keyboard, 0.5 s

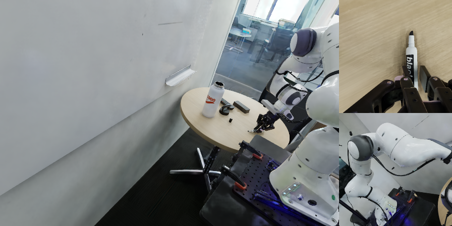R 698 665 954, -40 91 -9, -21 0 98, 21. Camera 685, 11 56 82, 98 -19 0

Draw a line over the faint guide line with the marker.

> x21
